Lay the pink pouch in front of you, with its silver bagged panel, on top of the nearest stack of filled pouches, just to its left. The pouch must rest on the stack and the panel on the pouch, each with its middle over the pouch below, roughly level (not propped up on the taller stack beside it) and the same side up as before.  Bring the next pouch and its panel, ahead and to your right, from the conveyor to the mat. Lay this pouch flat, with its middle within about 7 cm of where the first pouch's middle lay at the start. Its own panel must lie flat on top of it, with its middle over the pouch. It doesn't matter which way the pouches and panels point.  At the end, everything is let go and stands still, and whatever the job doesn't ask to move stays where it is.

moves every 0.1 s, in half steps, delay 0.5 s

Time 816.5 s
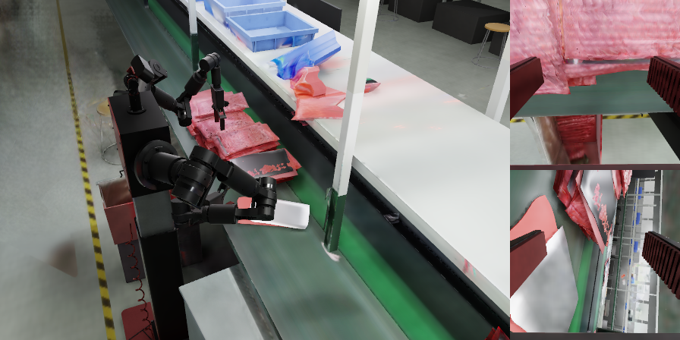C534 R477794646550524583513403521084e507749562 L454781767502600498535498406088e407754778

done
